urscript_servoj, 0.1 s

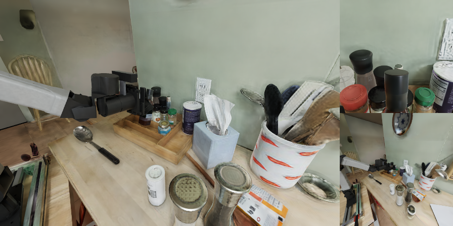R joints -13 93 60 23 -28 -5, 494 -33 162, 95 26 -15, 26 -96 0, 36. Camera 233 -485 414, 57 67 -48, 76 -65 -1
servoj([-0.2198, 1.6316, 1.0535, 0.4077, -0.4811, -0.0832])
rq_move(132)

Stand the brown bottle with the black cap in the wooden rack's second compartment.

servoj([-0.2052, 1.7153, 1.0020, 0.6920, -0.4727, -0.0065])
rq_move(255)
